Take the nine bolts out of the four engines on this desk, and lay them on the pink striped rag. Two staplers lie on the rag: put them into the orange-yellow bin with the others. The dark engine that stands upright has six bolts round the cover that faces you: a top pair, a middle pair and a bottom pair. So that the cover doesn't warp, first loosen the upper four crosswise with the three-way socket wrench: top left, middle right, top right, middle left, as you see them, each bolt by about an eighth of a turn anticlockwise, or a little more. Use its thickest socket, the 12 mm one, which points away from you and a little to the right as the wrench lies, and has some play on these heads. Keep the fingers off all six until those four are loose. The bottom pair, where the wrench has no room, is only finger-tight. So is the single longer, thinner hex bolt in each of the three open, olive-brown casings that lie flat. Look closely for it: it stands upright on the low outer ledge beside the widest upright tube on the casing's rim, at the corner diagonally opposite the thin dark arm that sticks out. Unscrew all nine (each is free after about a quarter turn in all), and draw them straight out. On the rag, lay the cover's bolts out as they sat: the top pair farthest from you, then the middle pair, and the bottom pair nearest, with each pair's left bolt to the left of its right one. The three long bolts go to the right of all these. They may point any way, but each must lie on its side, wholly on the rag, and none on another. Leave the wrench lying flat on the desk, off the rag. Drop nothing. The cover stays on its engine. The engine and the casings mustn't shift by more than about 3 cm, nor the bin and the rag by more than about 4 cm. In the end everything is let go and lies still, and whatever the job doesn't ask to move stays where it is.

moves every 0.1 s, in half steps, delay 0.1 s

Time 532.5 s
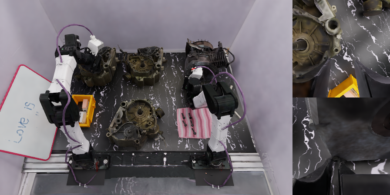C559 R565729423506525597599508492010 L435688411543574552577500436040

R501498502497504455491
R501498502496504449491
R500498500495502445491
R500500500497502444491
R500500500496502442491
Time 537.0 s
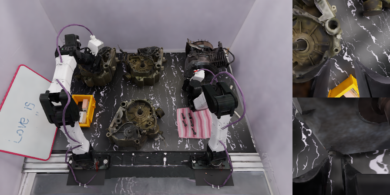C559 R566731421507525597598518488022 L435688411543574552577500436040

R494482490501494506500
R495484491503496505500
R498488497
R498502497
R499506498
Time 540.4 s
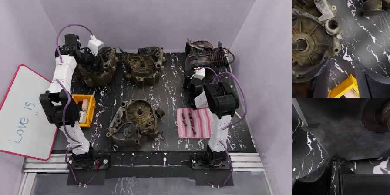C559 R565729423503525597597522491011 L435688411543574552577500436040

R500498500502500499491
R500498500499500491491
R498498501500500484491
R498498501499500470491
R497498502497502460491
R499498503497504451491
R498498501496506446491
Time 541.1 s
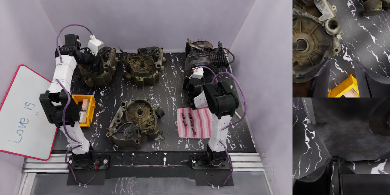C559 R565729423506525597599508492010 L435688411543574552577500436040

R498498501496504446491
R499498498496504446491
R498500497496504446491
R498500497495504445491
R500500496497504451491
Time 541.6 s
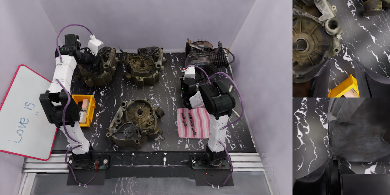C559 R565729422514524596597477492010 L435688411543574552577500436040

R499500494495502456491
R500500493497502472491
R498500489499502482491
R499500487500502488491
R498500485500502493491
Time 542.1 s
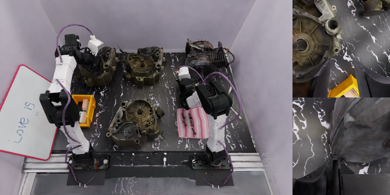C559 R565729422517523596592461493010 L435688411543574552577500436040

R498500485
R499502487
R499502487
R499500487
R499500487
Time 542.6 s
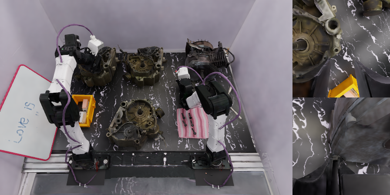C559 R565729422518523596591459493010 L435688411543574552577500436040

R500502488
R500500493
hold
hold
hold
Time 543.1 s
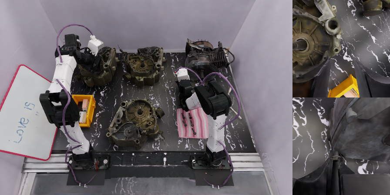C559 R564729420518522596591458492010 L435688411543574552577500436040

hold
R500500488 L500504504500506500500
R498500478 L501508509498510501500
R497500464 L504502523498524501486
R497500455 L508498533498536501486
R495484445 L510524533497540499483
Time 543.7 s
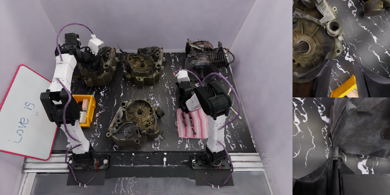C559 R564730416518522596590458492010 L435687415545574550573502431027

R495468440 L512556521495540499492
R493454432496498505491 L513570502492530498494
R490440429494496510491 L513562502495522496500
R492452431490494511491 L510544501498514497500
R491474422481490511491 L511536503500510496500
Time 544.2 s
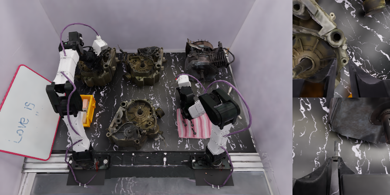C559 R563721403516523596591459495010 L436695418552576540561500421019

R490496416474486511491 L510530506502506496500
R487512403466482513491 L511530507502506496500
R484516421469482511491 L510526506500504496500
R481516421468480512491 L510512506502504496500
R480524414465480511491 L509508507502504496500
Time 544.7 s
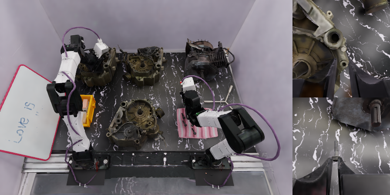C559 R562715389508532594594466504010 L436699418552575540561501421019

R481526397460476512491 L509508504500504496500
R483522412467480510491 L509508499
R485524411464480510491 L509508499500504496500
R485532404461480509491 L509508499
R484532391457478509491 L506510499
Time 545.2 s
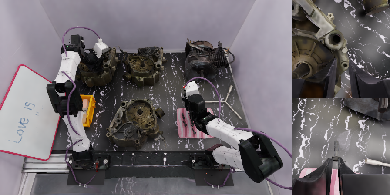C559 R560714375495543590595473518010 L437699419553574541560501420019

R486526406463480508491 L504508500
R487528403461480509491 L500506500
R488530398458480508491 L500504500
R485522388457478509491
R486512406464482510491
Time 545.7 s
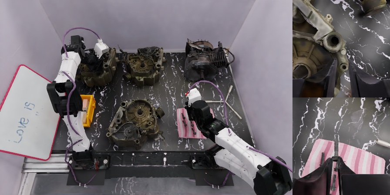C559 R558714359483555582593482532010 L438700419554574540559500420019

R484508407464482510491
R485502404462482511491
R482494395462480513491
R487492415469484511491
R489514430474488511491
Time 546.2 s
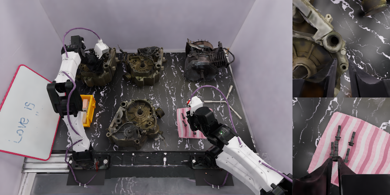C559 R556714344471565570590494543010 L438700419554574540559500420019

R492538444478492506491
R494544455480492505491
R496552465483494503491
R500548477485498502491
R497544483489498502491
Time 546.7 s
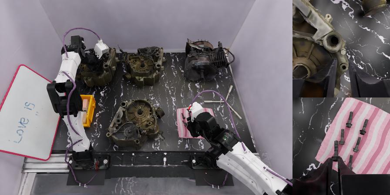C559 R556720338468569565589498546010 L438700419554574540559500420019

R494532490493498504491
R490522494496498505491
R489518497497498506491
R489518497497498506491
R490514494496498505491
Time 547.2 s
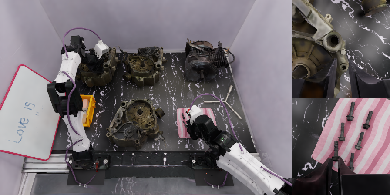C559 R556725337468570564589498546010 L438700419554574540559500420019

R491512496496498505491
R491512496496498505491
R490514494496498505491
R491512493496498505491
R491506493496498505491
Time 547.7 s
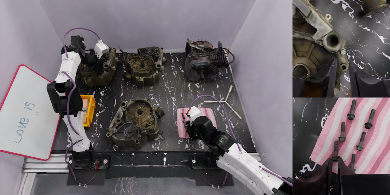C559 R556728337468570564588498547010 L438700419554574540559500420019

R492502495496498505491
R492500495496498505491
R492502495496498505491
R494502494
R495502496
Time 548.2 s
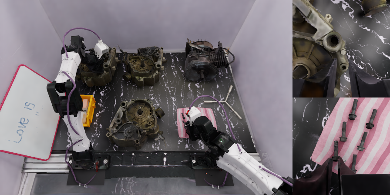C559 R555728337467570563588500547010 L438700419554574540559500420019

hold
hold
hold
hold
hold
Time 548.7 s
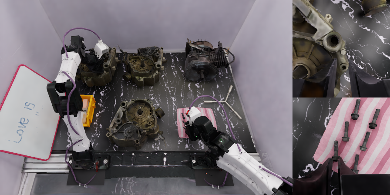C559 R555728336466570563588501547011 L438700419554574540559500420019

R503502501499500498515 L501508502500502500500
R503502501499500498515 L501514502500504500500
R503502501499500498514 L501524502500506500500
L502530503500508500500
R502490499 L505526504500510500500
R500480500 L508522509502510499500
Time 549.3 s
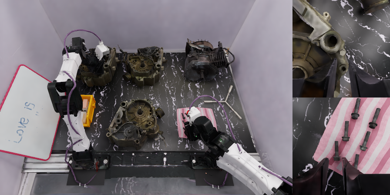C559 R555728336466570562588501547024 L438704419555575538557499418019

R500466500 L509514507502508499500
R500454500 L508512505
R499446503 L506510503
R501450502 L505508501
R502460499 L504508502
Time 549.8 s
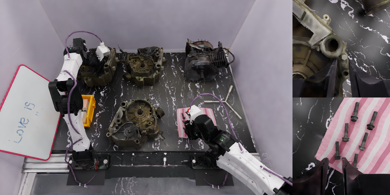C559 R555723337466570563588501547024 L438705420556574537555500417019

R502468496 L503508501
R502468496 L504506502
R501466497 L505506501
R502464499 L506506503
R500468500 L506506503
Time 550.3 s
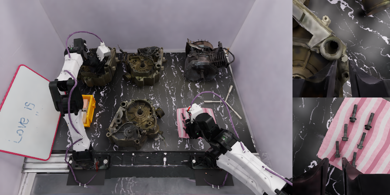C559 R555720336466571562588501547024 L439706420557574537555500416019

R502474499 L504504502
R502480499
R502480499
R500478500
R500478500
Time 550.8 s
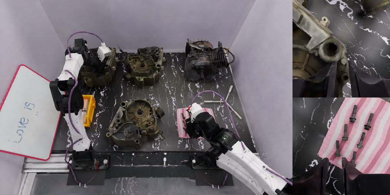C559 R555719336466571562588501547024 L440707420557574537555499416019

R498482501
R500492500
hold
L498496501
L498496501
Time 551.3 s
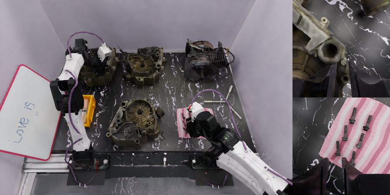C559 R555717336466571562588501547024 L440707420557574536554500416019

hold
hold
hold
hold
hold
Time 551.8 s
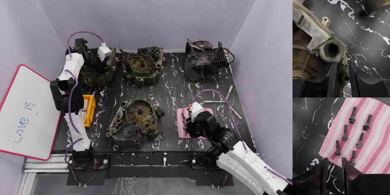C559 R555717336466571562588501547024 L439707421556574537555500416019

L502498499500500500480
L502498499500500500480
L500498500502500499488
L497498502503500501492
L497498502503500501492
